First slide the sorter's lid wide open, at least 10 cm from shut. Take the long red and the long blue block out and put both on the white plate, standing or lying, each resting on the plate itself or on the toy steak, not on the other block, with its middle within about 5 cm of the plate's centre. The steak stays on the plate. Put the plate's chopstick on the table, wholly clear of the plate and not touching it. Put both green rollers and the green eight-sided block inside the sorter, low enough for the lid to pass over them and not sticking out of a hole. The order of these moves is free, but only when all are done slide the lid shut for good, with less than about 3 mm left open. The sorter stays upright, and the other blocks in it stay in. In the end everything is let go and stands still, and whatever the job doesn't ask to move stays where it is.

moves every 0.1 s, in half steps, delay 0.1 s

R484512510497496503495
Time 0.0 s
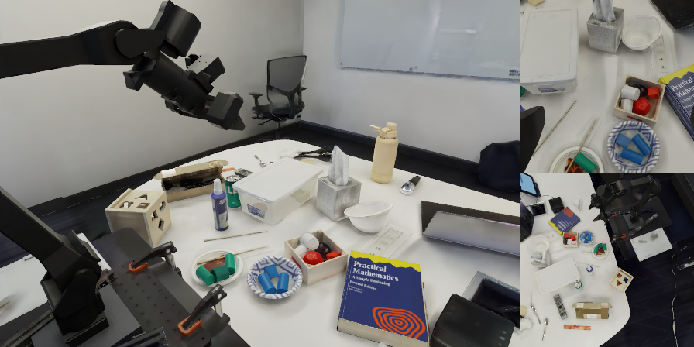C525 R483544402555565552569499428086

R467522520492492503495
R433542540486486507490
R411558554480482510491
R397566565477478511490
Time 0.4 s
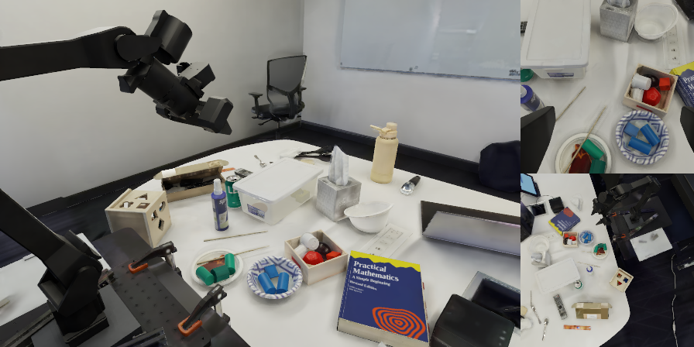C525 R474550408549570551574496433071

R395568564477478511491
R395568564477478511490
R393568565474478512490
R393568565474478512490
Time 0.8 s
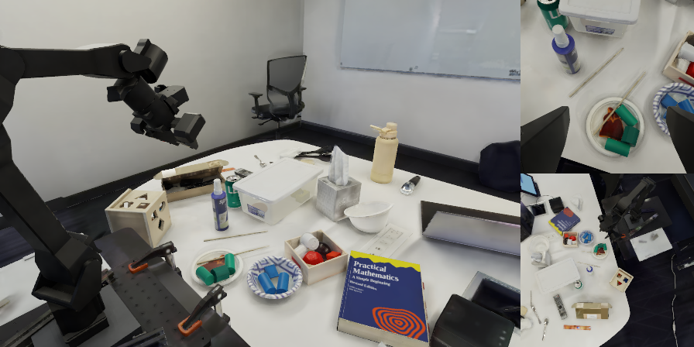C525 R450565422534583544585492449048

R395566566477478511490
R395566566477478511495
R393566565477478511490
R393566565477476511490
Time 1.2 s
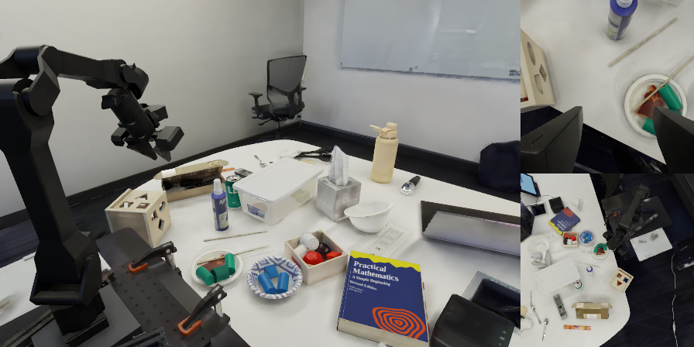C525 R432577434523591534592491462037

R392566567477476511490
R395570564477478511490
R398574563478480510490
R409590555482484509495
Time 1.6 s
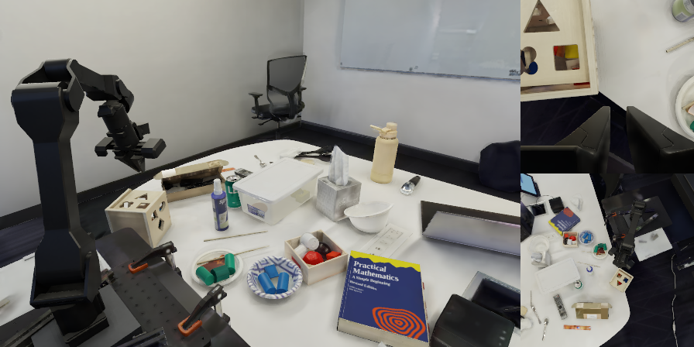C525 R408594448510598520598494480017

R420600549488488508491
R447586533494494504495
R468562521
R487528509
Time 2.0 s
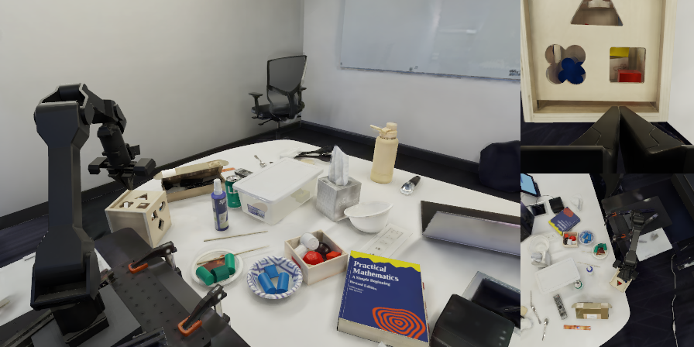C525 R397610455507599514599495486000

R495508502
hold
hold
R512530497495498502500
R526564492488500503500
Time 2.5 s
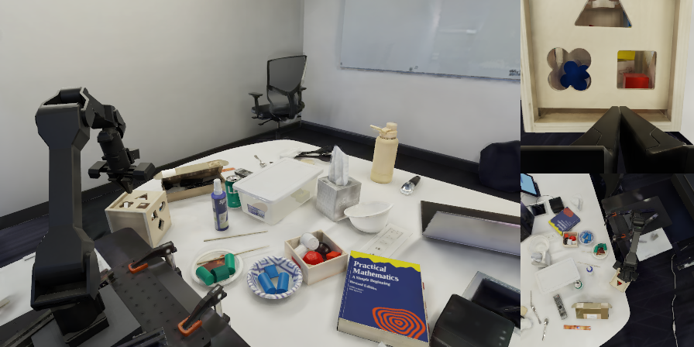C525 R396613455507599514599495485000

R528576491488500501500
R519566493491500500500
R505540498
R502524501
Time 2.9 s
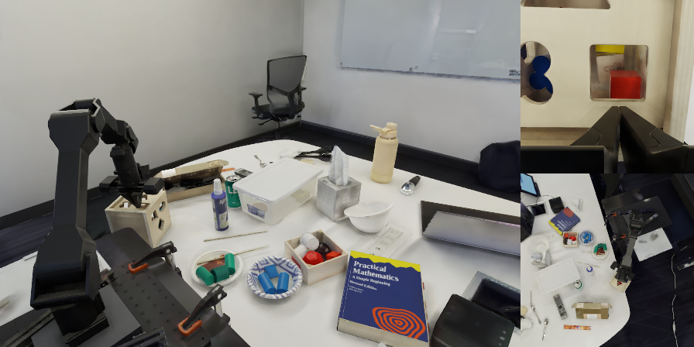C525 R401626453506600506599495485000

R501508512502500501500
R504504524504500502500
R508504545508498502500
R510502564511498501500
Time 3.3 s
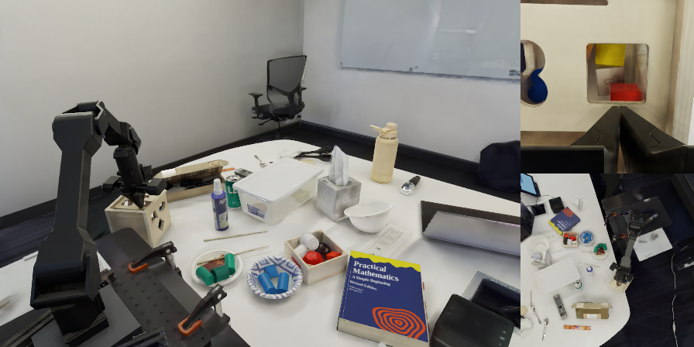C525 R401626458505599510599496485000

R510502573513500501500
R511502571513500501500
R510502569513500501500
R509502566513500501500
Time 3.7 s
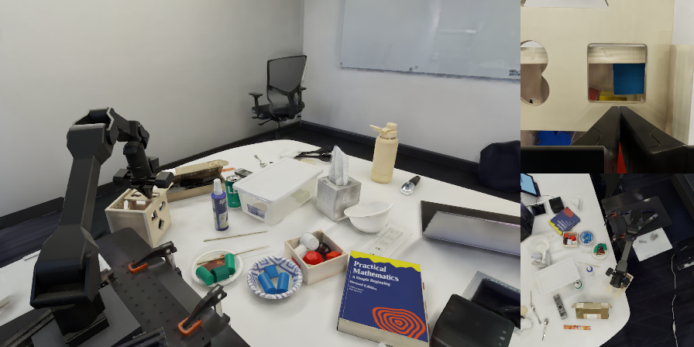C525 R404626474504598520599499485000

R507502547511500501500
R505504531511498501500
R503506512
R500506504
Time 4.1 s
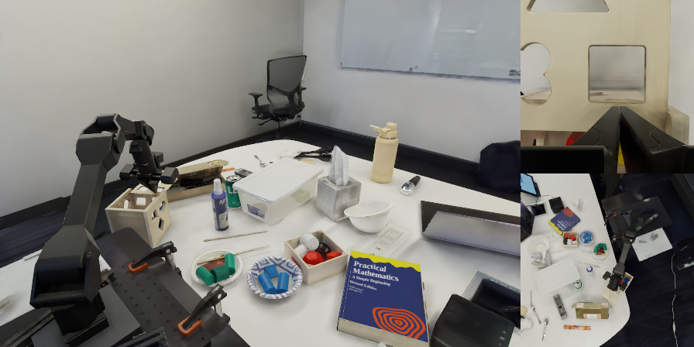C525 R405626481503596526599501485000

R499490497
R499476497
R499482497
R499490502
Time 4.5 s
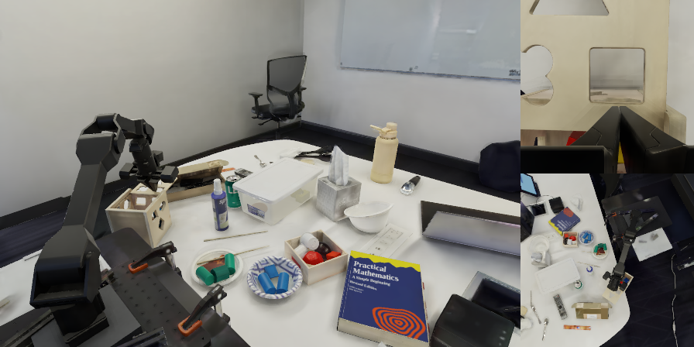C525 R405624481503597526599500485000

hold
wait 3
R518484489499508502506
R539466474499516502506
R575486453497530501507
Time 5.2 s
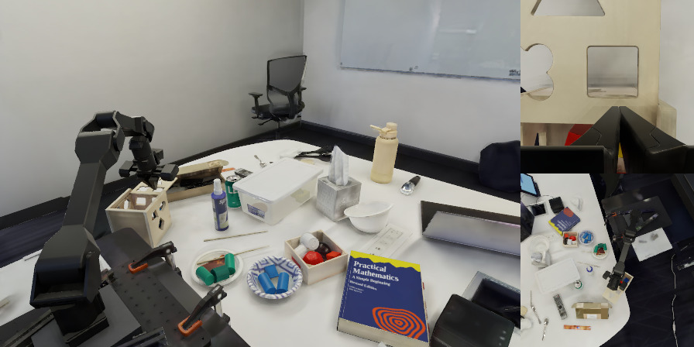C525 R407622479503597525599501483001

R597516439497540503506
R609534431495546502506
R607532431493546501500
R606526432495546502505
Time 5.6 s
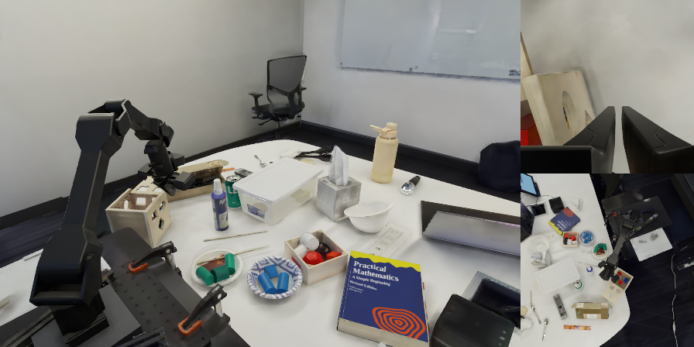C525 R429624465510597520588501453005

R606526432495544502500
R609528431495544502500
R609528431495544502500
R606526432495546502505
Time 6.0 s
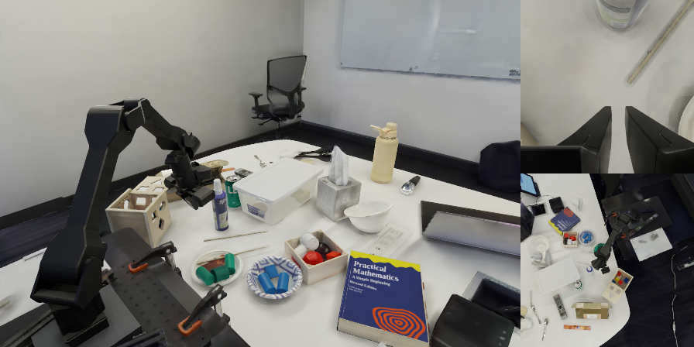C525 R447629453513598514572500431008

R607528431495546502505
R606526432495544502505
R605526434495542502500
R582520448495534502500
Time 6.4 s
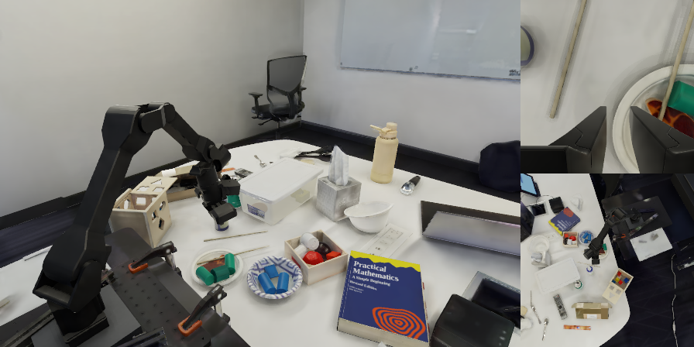C525 R469634440515599506547498412014

R554516464497524501500
R535510477497516501500
R530508479497512501500
R517504488500506500500
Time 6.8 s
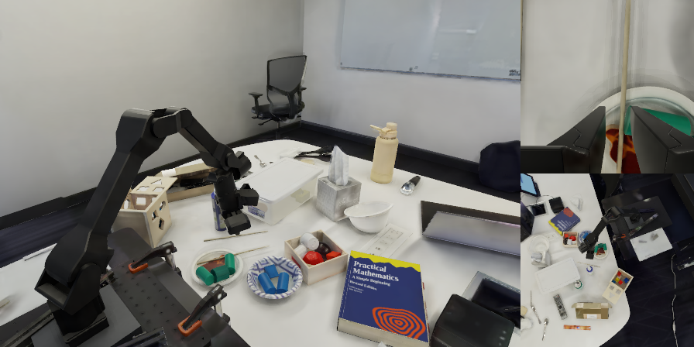C525 R479637433515599501533496406014

R505502498
hold
hold
hold
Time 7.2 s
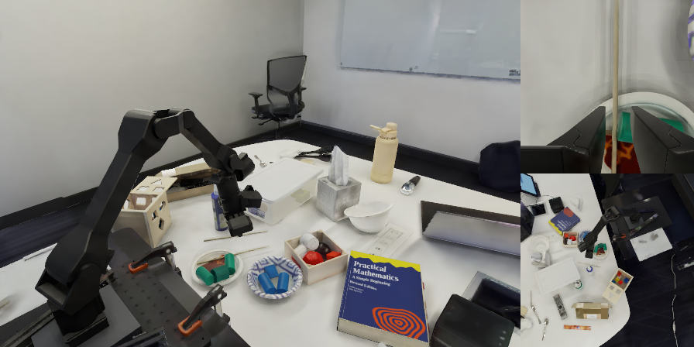C525 R481637432515599501531496405014

hold
R503536499
R507572499
R507582499
R508570502
R509550504
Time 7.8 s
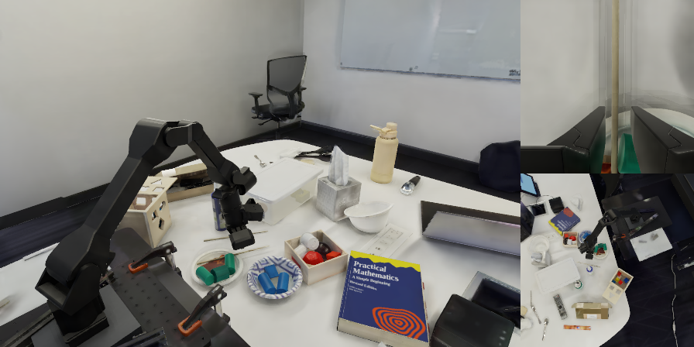C525 R482650432515599500530496405014

R507536503
R504516502
R501504503
R499500502500498500495
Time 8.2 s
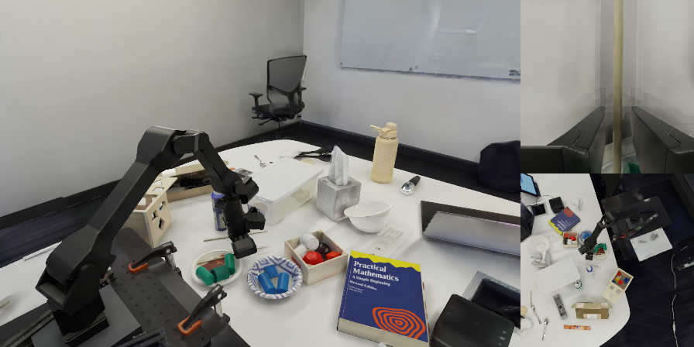C525 R483656432515599501531496405014

R500500500500500500495
R500500500498500499495
R500500500500500500495
R500500500500500500495
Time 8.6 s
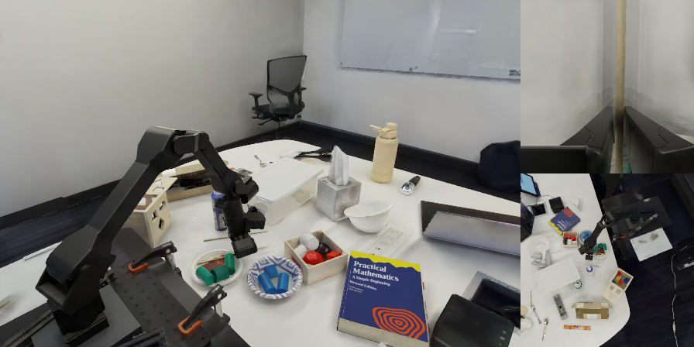C525 R483656432515599500531496405004

hold
hold
hold
R500500500500500500506
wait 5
R500482500
R500464500
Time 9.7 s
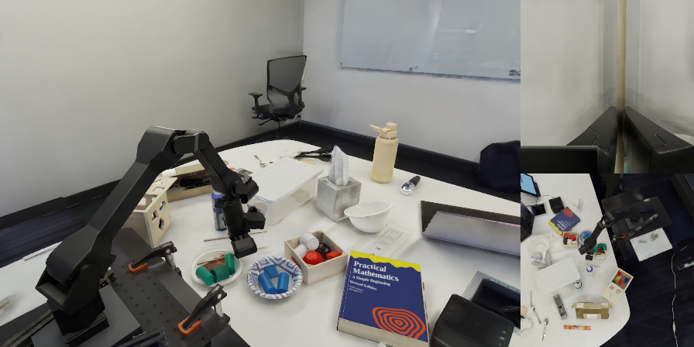C525 R483655432515599500531496405002

R498462514501530503500
R497470530500560504500
R499508539500574504500
R497546536500572504500
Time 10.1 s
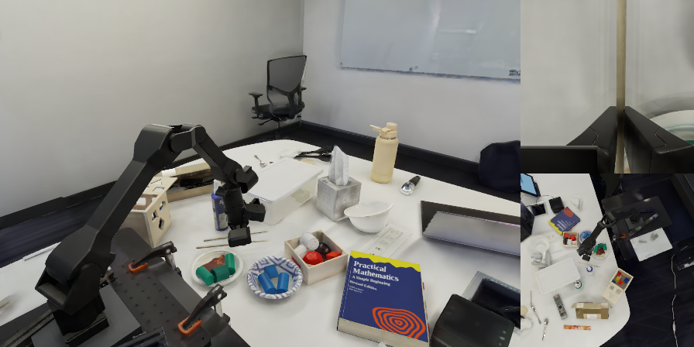C525 R482650437513599496499496400002

R499554522501544503500
R499542506499516502500
R500520500
R501508498
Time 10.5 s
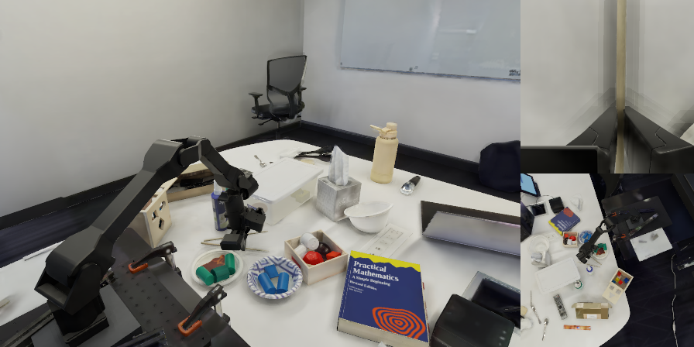C525 R482659439511599493480495402002

R500500500500500500516
R500500500500500500516
R500500500500500500509
hold
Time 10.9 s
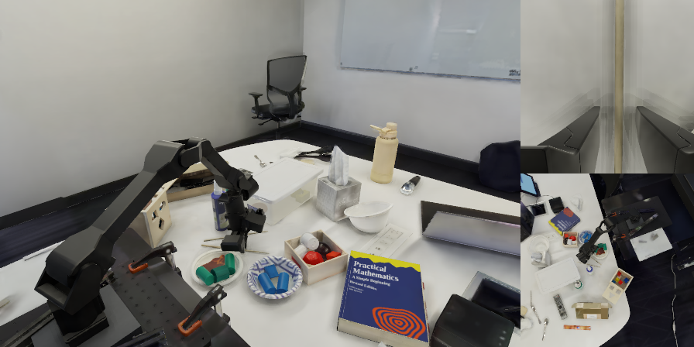C525 R482659440511599493480495402016

hold
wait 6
R487464499500496500500
R476428495500490500500
R449406492503476499505
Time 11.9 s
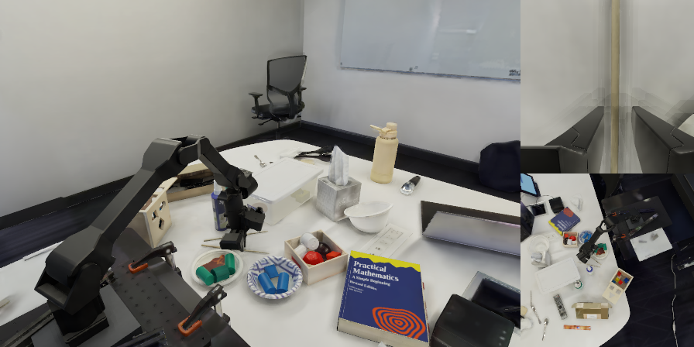C525 R480652439511599493483495402016

R427404486501466498505
R412406486500462500506
R414402486500462500500
R409408491500458500506
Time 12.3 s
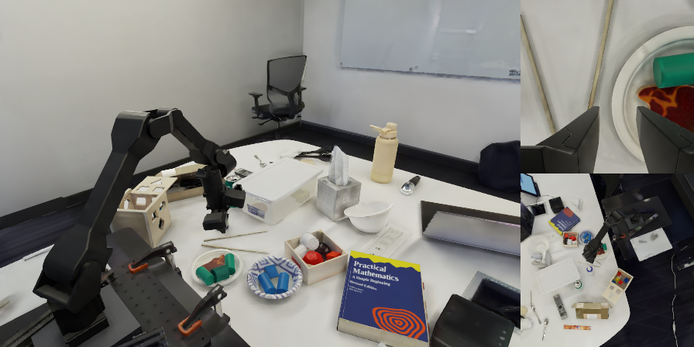C525 R466635437513599497504496400023

R406414498502454501500
R393432517502446501506
R385450530499440502500
R382472549500436500505
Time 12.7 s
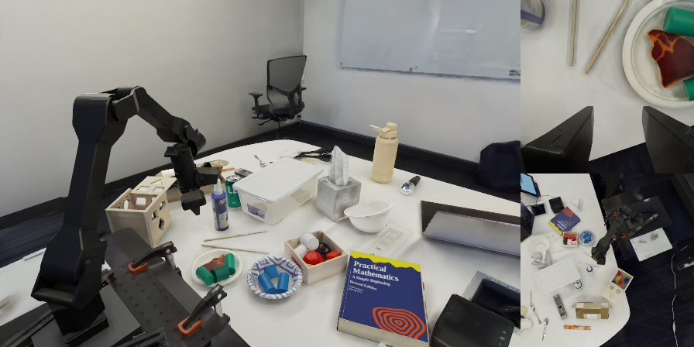C525 R447619439512599502537497407030

R385488557502436501500
R387496562502436501506
R385498562499436502500
R385498563500434500505
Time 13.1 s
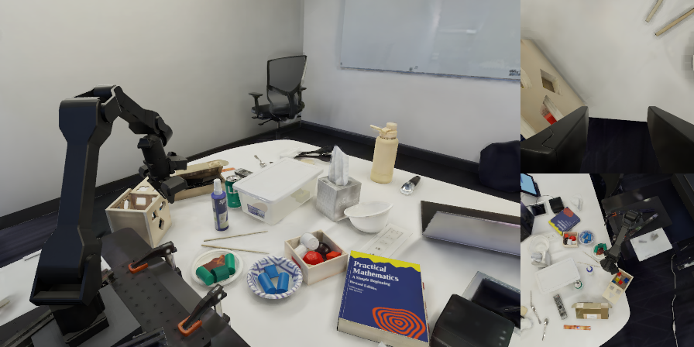C525 R421617452509599508578498437037

R385498563502434501500
R395498559502438501505
R401498556500442500500
R430498538500460500500
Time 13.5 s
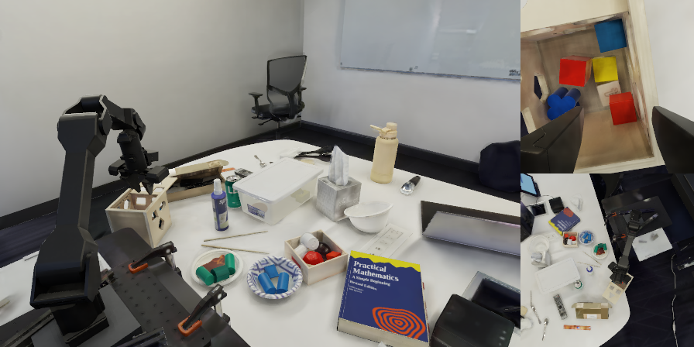C525 R402617463504599511596499471041

R454498523500476500500
R484500510500490500500
R494502504
hold
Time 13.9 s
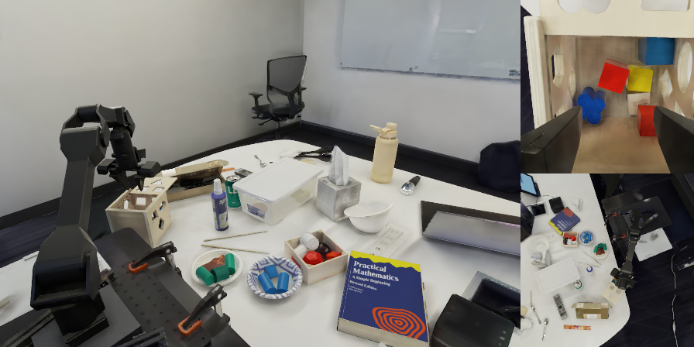C525 R394617467502599511599499487042

hold
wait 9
R498532499496524500500
R494560499492548498500
R495586497490548498500
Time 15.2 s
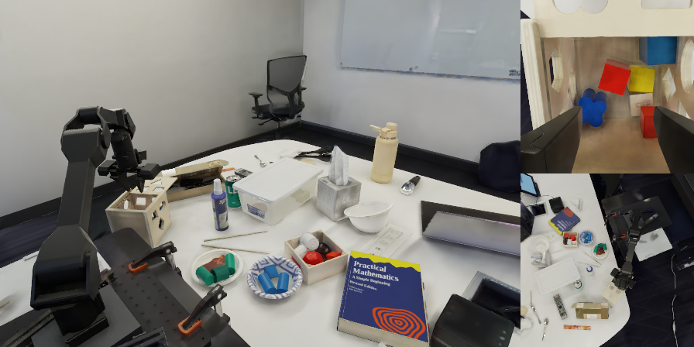C525 R394623467504600507596498472042

R496594500494536499500
R497580501496518500500
R500564500498506499500
R498540504
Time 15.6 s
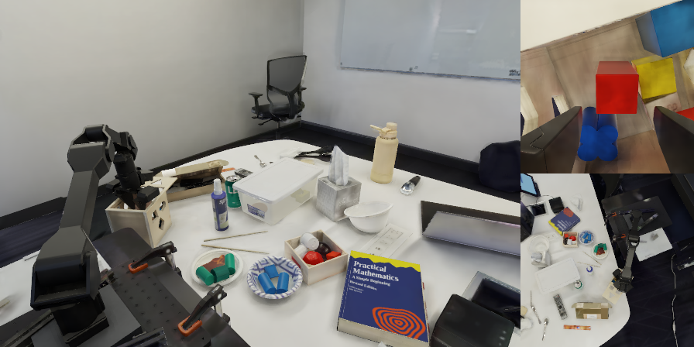C525 R393637466506600503590496457042

R499532502
R502516501
R500504500
R500502500498500499495
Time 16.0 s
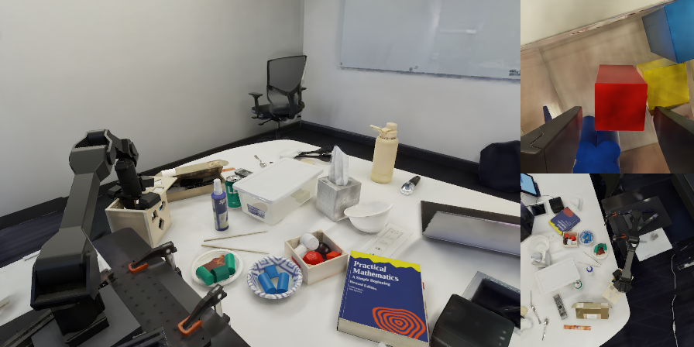C525 R393642467506600504590496457042

R500502500498500499495
R502502501500500500492
R500502500500500500492
R500502500500500500492
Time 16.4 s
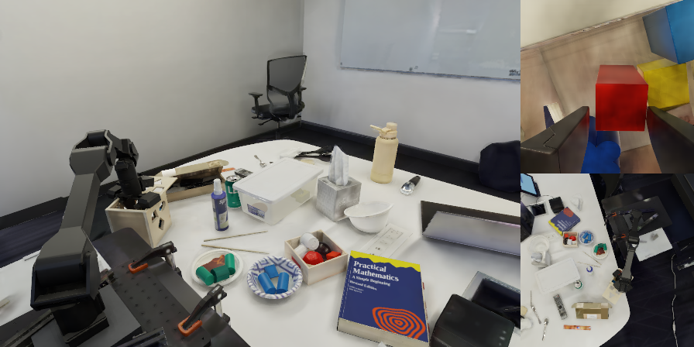C525 R393642467506600504590496457028

R500502500500500500492
R501502498500500500495
R501502498500500500492
R501502498498500499495
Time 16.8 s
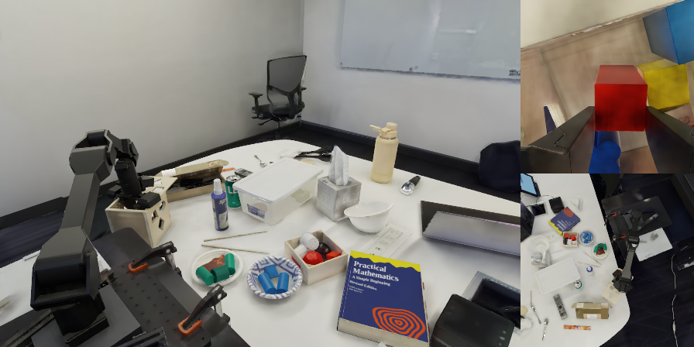C525 R393642467506600504590496457026

R501502498498500499495
R500500500500500500506
hold
hold
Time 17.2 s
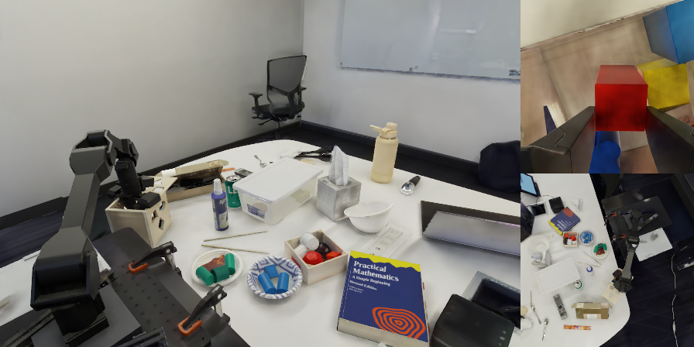C525 R393642467506600504590496457026

hold
R500490500
R500480500
R500458500
